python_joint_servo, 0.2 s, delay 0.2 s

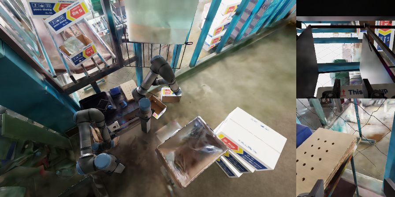R joints -29 -58 124 64 52 49, 182 -599 700, 80 13 -58, 3 -98 -18, 87. L joints 47 -8 133 -119 139 -86, 212 9 414, -7 -99 -8, 0 8 -100, 36. Camera -371 214 2070, 27 -41 -87, -84 -54 0
right.servo_j([-0.501, -1.013, 2.170, 1.118, 0.903, 0.862])
right.gripper.move(0.087)
left.servo_j([0.815, -0.145, 2.326, -2.076, 2.425, -1.492])
left.gripper.move(0.036)

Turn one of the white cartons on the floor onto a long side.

right.servo_j([-0.523, -0.913, 2.109, 1.117, 1.003, 0.763])
right.gripper.move(0.088)
